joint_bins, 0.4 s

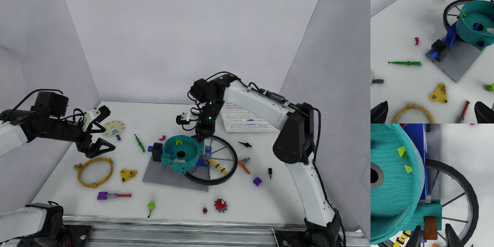R joints 44 130 130 -80 -7 -37, 330 -53 159, 5 21 -98, 99 -14 2, 29. L joints -5 58 50 -45 34 37, 250 283 213, 44 -60 -67, -81 -59 0, 95. Camera -174 11 666, 75 0 -66, 2 -100 2

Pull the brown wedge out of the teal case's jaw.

128 127 126 130 128 129 78 128 128 128 128 128 128 253
